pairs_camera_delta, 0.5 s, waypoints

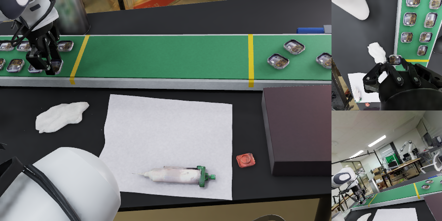R -275 -113 971, 9 61 78, 11 -79 61, 46. Camera 748, -11 -64 -76

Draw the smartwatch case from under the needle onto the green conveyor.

position x=-12 y=-22 z=+50 rotation rx=-2.0 ry=+0.9 rz=-0.1 grip=-40
